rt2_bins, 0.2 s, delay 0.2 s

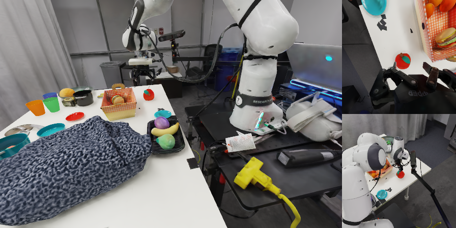R 401 -517 116, 2 1 -100, 97 -22 2, 89. Camera 412 474 418, -16 -86 -48, -98 20 -3

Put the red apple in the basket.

0 124 126 127 128 129 124 0
